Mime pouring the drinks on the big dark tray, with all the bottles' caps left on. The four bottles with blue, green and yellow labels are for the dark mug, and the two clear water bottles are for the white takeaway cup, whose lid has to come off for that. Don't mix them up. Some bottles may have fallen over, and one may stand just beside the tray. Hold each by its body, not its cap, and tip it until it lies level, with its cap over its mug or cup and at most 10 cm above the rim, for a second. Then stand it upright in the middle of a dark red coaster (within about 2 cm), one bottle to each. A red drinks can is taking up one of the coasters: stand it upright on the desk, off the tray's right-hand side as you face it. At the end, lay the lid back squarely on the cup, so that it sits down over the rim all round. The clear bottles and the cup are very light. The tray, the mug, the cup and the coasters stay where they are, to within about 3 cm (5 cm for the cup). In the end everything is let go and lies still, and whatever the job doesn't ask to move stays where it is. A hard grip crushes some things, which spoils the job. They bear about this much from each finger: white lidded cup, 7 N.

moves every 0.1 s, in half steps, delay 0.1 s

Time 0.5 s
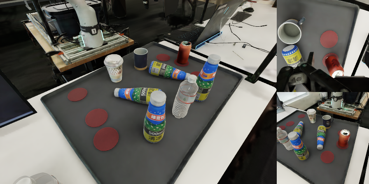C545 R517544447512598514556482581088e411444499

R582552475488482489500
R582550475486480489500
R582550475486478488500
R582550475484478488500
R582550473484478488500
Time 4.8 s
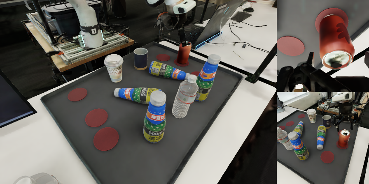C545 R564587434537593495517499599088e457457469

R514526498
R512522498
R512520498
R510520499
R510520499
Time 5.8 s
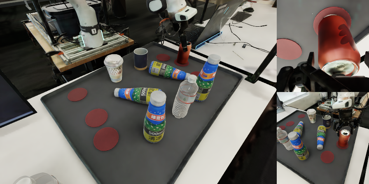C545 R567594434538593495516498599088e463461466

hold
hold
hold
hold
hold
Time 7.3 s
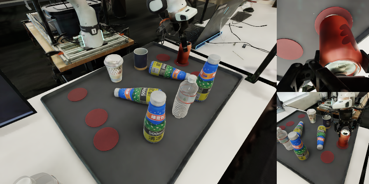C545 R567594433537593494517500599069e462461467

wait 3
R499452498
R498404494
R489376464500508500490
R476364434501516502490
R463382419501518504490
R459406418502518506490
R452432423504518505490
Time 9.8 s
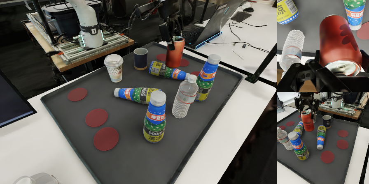C545 R536564379531592475561501579069e443451467

R419488445505522503490
R419488445505522503490
R420486443504522501490
R422486442504524501490
R424486441504524501490
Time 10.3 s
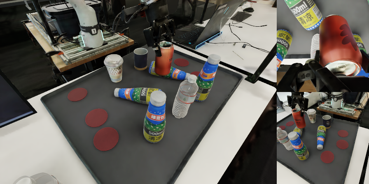C545 R522564366526592471573501569069e441451465

R427486438504524501490
R429488436504524501490
R428492434505524503490
R429494431505524503490
R431498431503524503490
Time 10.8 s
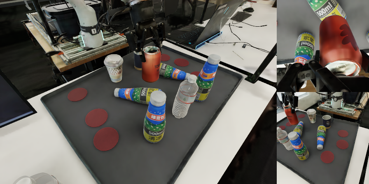C545 R508562354522592467583500556069e439451463

R433500428503524503490
R433502428504524501490
R431502429504526501490
R431502429504526501490
R431502429504526501490
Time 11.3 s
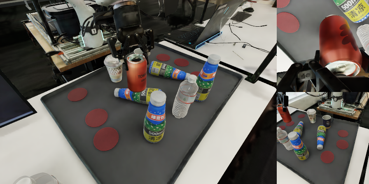C545 R495562341516592464591500542069e439453459

R433502428504526501490
R433502428504526501490
R433502428504526501490
R433504428506526500490
R430506427506526500490
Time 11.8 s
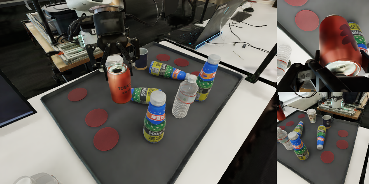C545 R481563328510592461597500526069e440456454

R430506427506526500490
R430508427506526500490
R433510428506528498490
R434512428506528498490
R435514430505528496490
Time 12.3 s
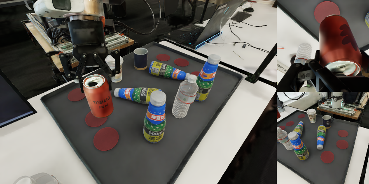C545 R467563315502592460600501509069e441460447

R433514430505528496490
R431516431505528496490
R431518431505528496490
R430522433505528496490
R430526435505528496490
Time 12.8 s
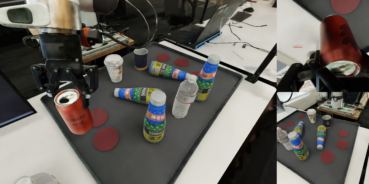C545 R453565303495592460600501491069e442466439

R430532440505528496490
R428538442505530494490
R429550452505530494490
R428558463505530494490
R431568473505530494490
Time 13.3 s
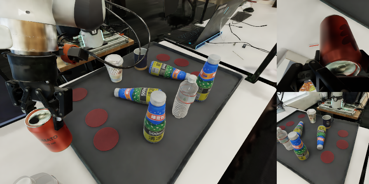C545 R439571294488591461596501473069e442474431

R432570476505528494490
R455552482505520494490
R466552485505518494490
R477552486503516495490
R480554489503514495490
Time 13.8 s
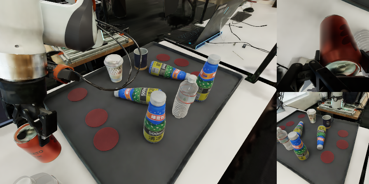C545 R429581291482592464591502459069e442482426

R487542491503510495490
R491538490502506493490
R493534492500504494490
R493532492500504494490
R496530493500502494490
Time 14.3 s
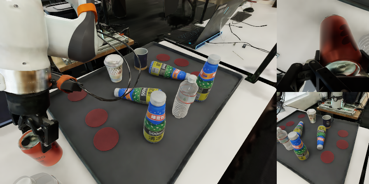C545 R427588291480592466589502455069e443486423

R496530493500502494490
R496522493500502494490
R498522492500502494490
R498522492500502492490
R498524492500502492490
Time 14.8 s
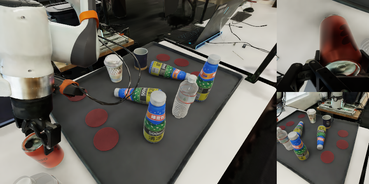C545 R427592291480592466589503455069e444488422

R498522492500500492490
R498516492500500492490
R498512494500500492490
R500510494502500491490
R500508494502500491490
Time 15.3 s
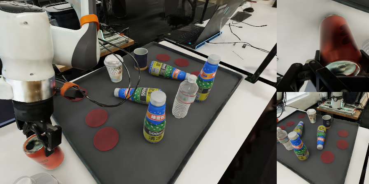C545 R427594291480592466589503455069e444489422

R501510496502500491490
R499508496502500493490
R498506499
hold
hold
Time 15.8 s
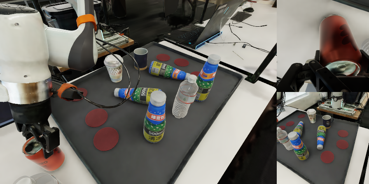C545 R426595290483592466589499454069e442490421

R505500503
R503500503
hold
R499500504
R499500504
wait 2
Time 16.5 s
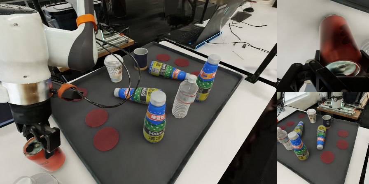C545 R427595290483593466589499454069e442490420

hold
hold
R498498501501500502519
R498498501499500502519
R498498501499500502519
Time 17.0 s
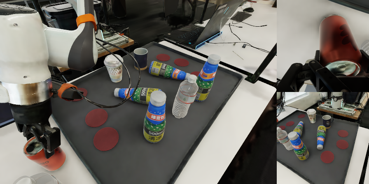C545 R427595290483593466589499454073e442490420

R499500502501500502512
R499502504
R499504504
R497504505
R497504505
R497504503
R499504502
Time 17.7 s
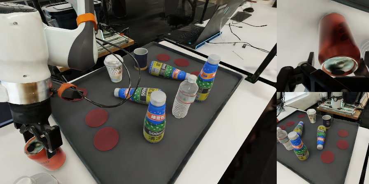C545 R427594290483593466589500455088e442490421

R499504502
hold
R508456519
R516410533
R538406549501484498500
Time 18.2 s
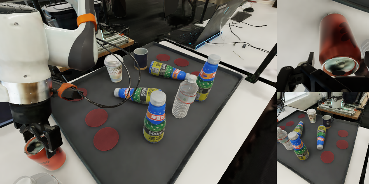C545 R427593290482592466589501455088e443489421

R555418565504468493500
R566450574508454491500
R572476574507446489500
R577490569507442488500
R577494562504442486500
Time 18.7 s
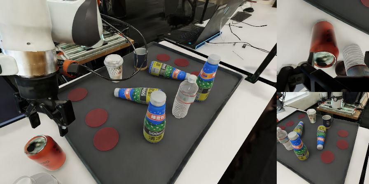C545 R437583299491594467597501475088e442477429

R574492559502442487500
R572488558500444485500
R572486560500444485500
R570484560500444485500
R567484561498444488500
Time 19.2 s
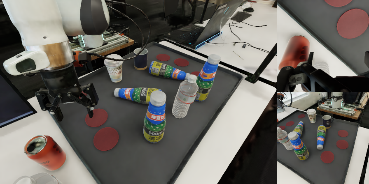C545 R451586310508596473599495511088e436471432

R563484565498444488500
R562484567500444487500
R561484569502444487500
R557484573502444487500
R555484573502444487500
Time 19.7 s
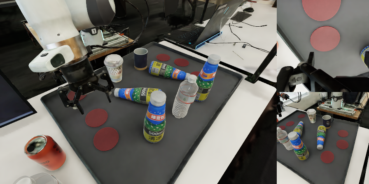C545 R464587321522596482588489546088e432467435

R553484574503444489500
R552482574503446489500
R550482575505446488500
R548482575504446486500
R544482577502446487500
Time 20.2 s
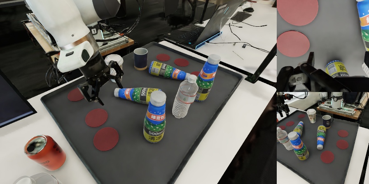C545 R475588336531595496565482573088e430465437

R542484577502446487500
R527482555501462489500
R525482549499466490500
R522482546499470490500
R524482545499470490500
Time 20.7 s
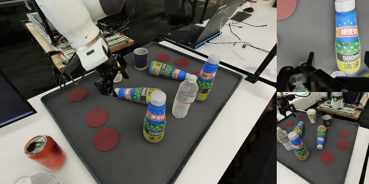C545 R482589348534593510540476589088e429464438

R518482532500478492500
R515488521498486492500
R510494512498490494500
R509498508498494494500
R509500503498496494500
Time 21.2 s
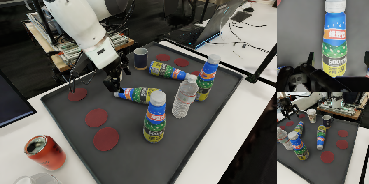C545 R486591355535592515527474593088e429463438

R511502501498496494500
R512504498498496494500
R512506498496496495500
R511504495496498495500
R510500491496498495500
